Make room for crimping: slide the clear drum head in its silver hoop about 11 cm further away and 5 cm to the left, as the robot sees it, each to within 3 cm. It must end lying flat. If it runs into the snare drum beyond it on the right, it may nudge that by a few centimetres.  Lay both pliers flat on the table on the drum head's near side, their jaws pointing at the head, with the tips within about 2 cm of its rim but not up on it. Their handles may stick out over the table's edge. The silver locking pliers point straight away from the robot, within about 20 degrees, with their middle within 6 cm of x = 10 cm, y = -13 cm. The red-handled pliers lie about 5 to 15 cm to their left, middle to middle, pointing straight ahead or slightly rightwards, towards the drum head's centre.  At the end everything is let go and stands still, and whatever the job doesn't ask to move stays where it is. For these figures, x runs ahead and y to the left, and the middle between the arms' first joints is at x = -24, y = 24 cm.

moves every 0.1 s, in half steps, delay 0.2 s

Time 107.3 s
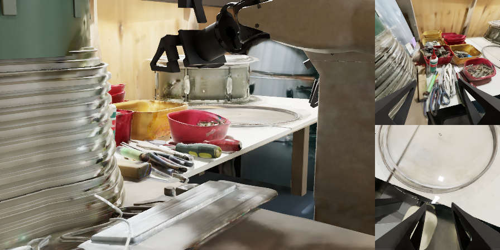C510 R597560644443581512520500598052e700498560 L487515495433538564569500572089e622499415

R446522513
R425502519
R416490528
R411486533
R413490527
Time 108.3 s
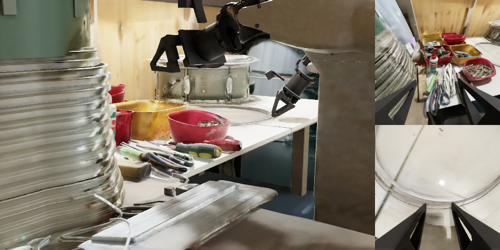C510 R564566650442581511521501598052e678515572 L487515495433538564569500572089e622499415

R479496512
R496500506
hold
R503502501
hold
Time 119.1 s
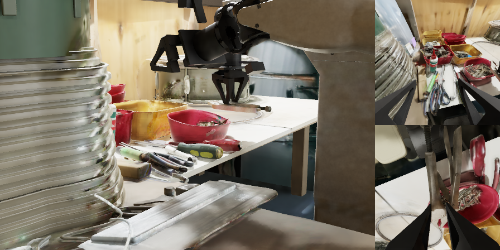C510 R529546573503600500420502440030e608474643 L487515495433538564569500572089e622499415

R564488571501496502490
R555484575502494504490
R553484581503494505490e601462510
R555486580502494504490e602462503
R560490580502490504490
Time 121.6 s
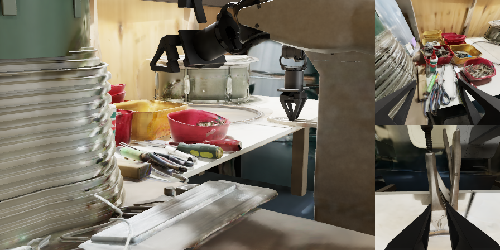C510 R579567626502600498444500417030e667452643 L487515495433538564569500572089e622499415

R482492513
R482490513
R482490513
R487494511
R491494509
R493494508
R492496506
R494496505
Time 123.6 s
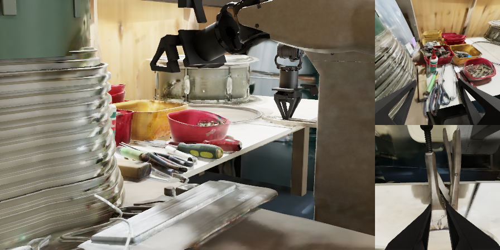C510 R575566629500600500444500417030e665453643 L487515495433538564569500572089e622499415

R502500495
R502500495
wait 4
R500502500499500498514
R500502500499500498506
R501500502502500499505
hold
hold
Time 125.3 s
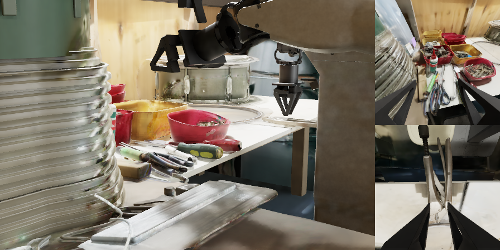C510 R574557628501600501444501417036e664453644 L487515495433538564569500572089e622499415

R432448420
R409448402
R405450402
R411460410497500504500
R415468413
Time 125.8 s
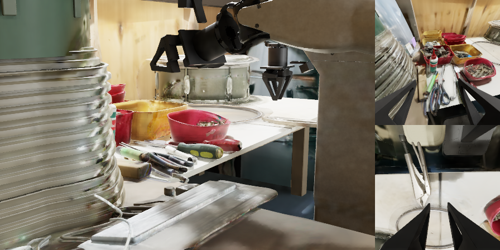C510 R560547612502600501443502418036e655457646 L487515495433538564569500572089e622499415

R420478419499502503500e412566494
R423484422499504503500e412568488
R431496418498504501495
R441508417496504497495
R433502424
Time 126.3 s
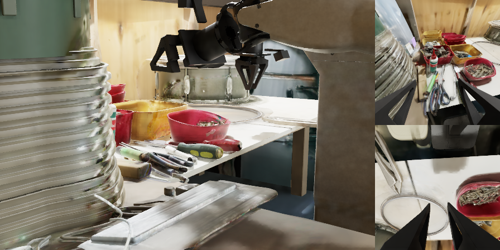C510 R540540594499600501440501420033e633470646 L487515495433538564569500572089e622499415

R431498427498504501500
R428498426500506500500
R428496426500506500500
R427494425498504501495e394514474
R427494425498504501495e394504474
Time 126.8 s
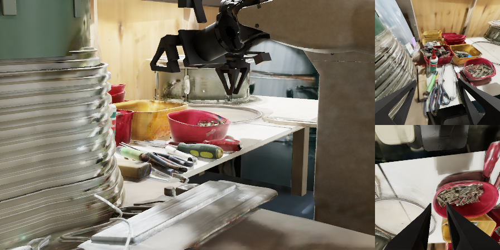C510 R522540575501600500435501424030e608481639 L487515495433538564569500572089e622499415

R422490432501504502495
R420488433501506502500
R425492425500506500500
R427494425498506501500e397488459
R426494423498506501500e396476460
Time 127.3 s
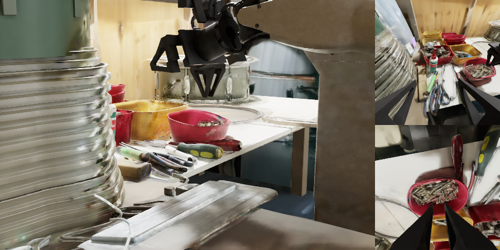C510 R506540560501600500432501427024e587484631 L487515495433538564569500572089e622499415

R419488431504504503500
R424502437502504504495
R439522436500504500495
R466552463e458502465
R488576484e486508480
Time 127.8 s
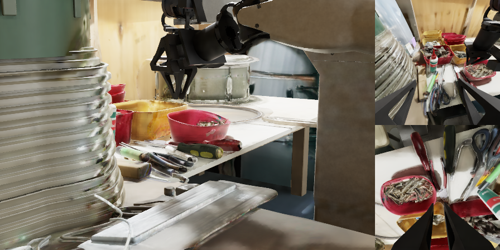C510 R488540542499600500429499430019e567484621 L487515495433538564569500572089e622499415

R502582504
R498576505
R500560500
R505548497
R506526495e512524488
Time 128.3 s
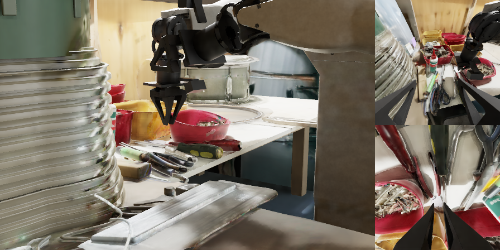C510 R486557543500600501427500431019e564487615 L487515495433538564569500572089e622499415

R504510496e510518493
R505508497
R502504499
R503502501
hold
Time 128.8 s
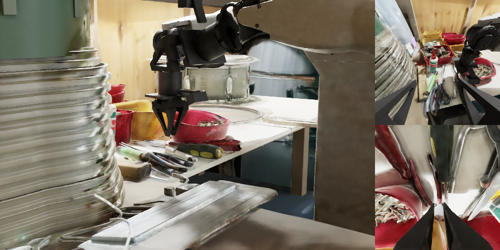C510 R487561541501600500428500431019e566490613 L487515495433538564569500572089e622499415

hold
R499516498
R497530499
R497532499
R505530497e515528486
R505528497e517528485
R508528494
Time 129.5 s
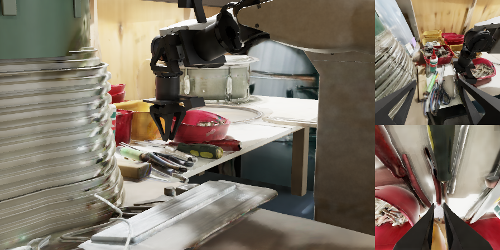C510 R485565542500600501428501430019e566492612 L487515495433538564569500572089e622499415

R503516496498502501481
R499504498498500501481
R502502499500500500489
R500500500500500500489
R500500500500500500489
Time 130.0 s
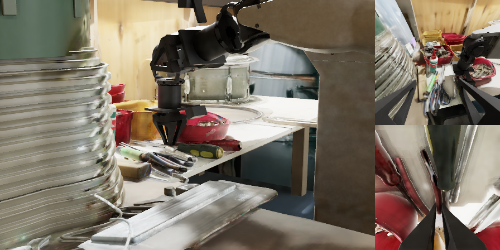C510 R486569541500600500428500431012e568495610 L487515495433538564569500572089e622499415

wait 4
R500486500
R500474500
R500462496
R495450489
R488430479
R485414470
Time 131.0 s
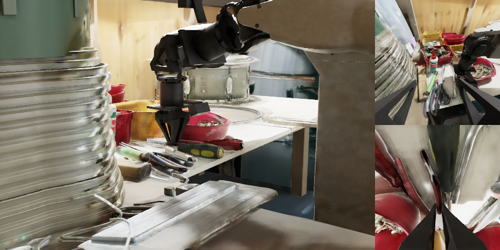C510 R488565540502600500428502430012e567494611 L487515495433538564569500572089e622499415

R501402475
R515398486498502505490
R539430525499506503490e517456556
R557466561501510502490e543456574
R568488587504512500490
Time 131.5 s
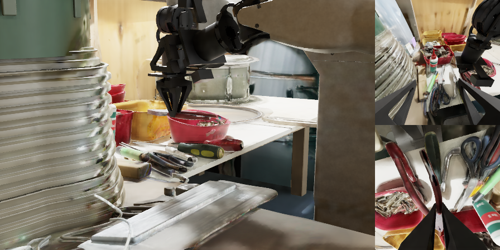C510 R493544536500600498427499432012e569488617 L487515495433538564569500572089e622499415

R572498587503512501490
R573500575500512500490
R574500573500512500490
R573502571500512500490e588474557
R573500571500512500490e591472553
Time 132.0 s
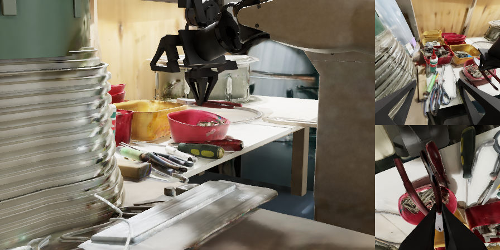C510 R509544555501600500421501439012e585482632 L487515495433538564569500572089e622499415

R570496575500512500490
R569494573501512502490
R569496573501512502490
R570498570500512500490
R569500571500510500490
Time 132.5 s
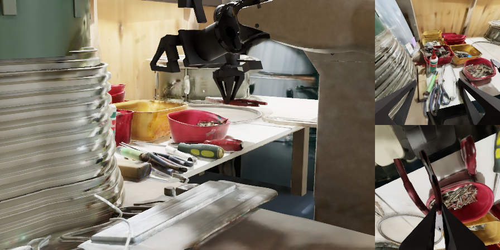C510 R528545573500600500416500446012e609476643 L487515495433538564569500572089e622499415

R570502570500510500490
R569504573500508500490e606474512
R569506575e606472506
R571512576502504499490
R577516578
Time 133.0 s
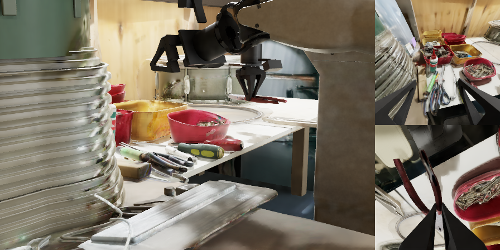C510 R543546589499600499413499451012e631468647 L487515495433538564569500572089e622499415

R565520577
R557526575
R537542548
R516556523
R500552500
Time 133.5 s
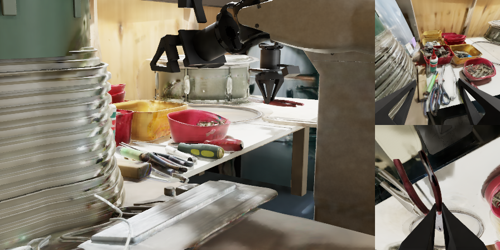C510 R558552607500600501412501453012e649462647 L487515495433538564569500572089e622499415

R498540492e496528491
R496528496e500524491
R496524497
R502524495
R499520498
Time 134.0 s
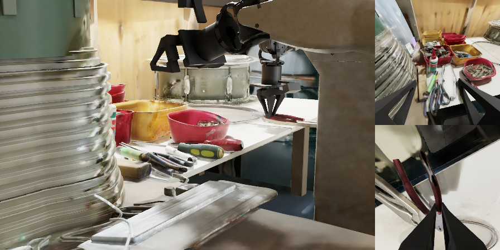C510 R559564607501600500412501453012e650466645 L487515495433538564569500572089e622499415

R496520500
R497520499
R498512496
R498502496
hold
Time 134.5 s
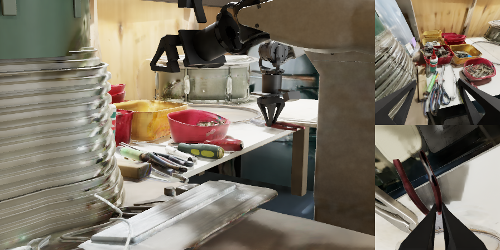C510 R559568607501600500412501453012e649467645 L487515495433538564569500572089e622499415

hold
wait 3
R497498499500500500514
R498498501500500500508
R497498499498500501506
hold
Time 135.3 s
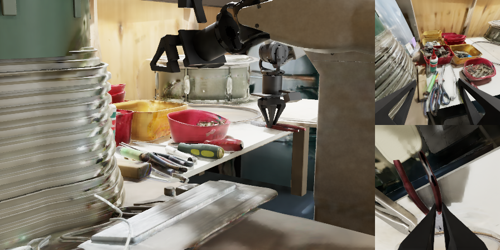C510 R558568606501600500412501452020e649467645 L487515495433538564569500572089e622499415

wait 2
R501468502
R501434502
R496410502501500502540
R498408510504502503540
R500432504501502502540
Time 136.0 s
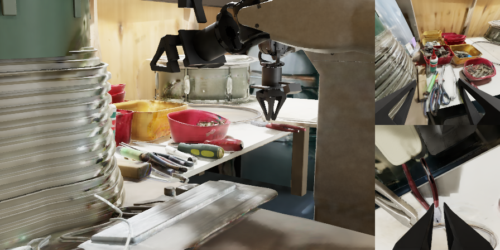C510 R557557605501600499412500452033e650465645 L487515495433538564569500572089e622499415

R501450502500500500527
R502476504500500500515
R499492503500500500505
hold
hold
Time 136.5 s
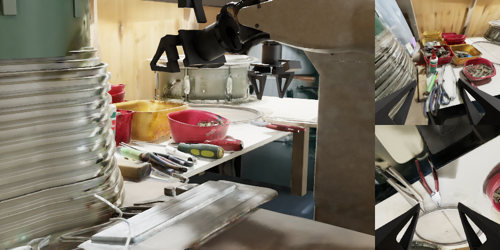C510 R557547606500600500412500452079e652459647 L487515495433538564569500572089e622499415

hold
hold
hold
hold
hold
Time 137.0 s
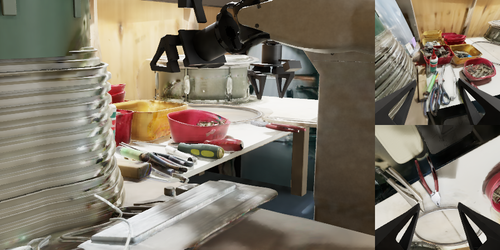C510 R557547606500600500412500452079e652459647 L487515495433538564569500572089e622499415

hold
hold
hold
hold
hold
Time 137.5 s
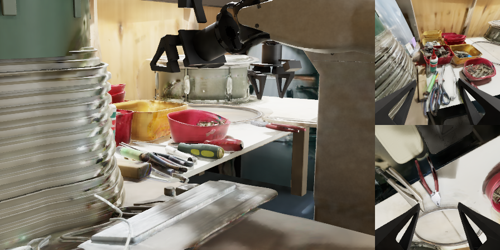C510 R557547606500600499412500452079e652459647 L487515495433538564569500572089e622499415

hold
hold
hold
hold
hold
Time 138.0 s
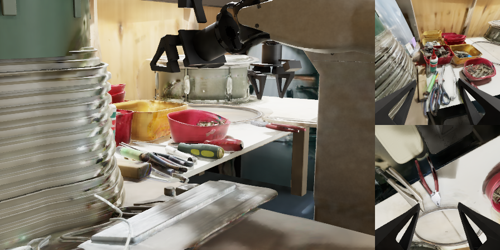C510 R557547606500600499412500452079e652459647 L487515495433538564569500572089e622499415

done
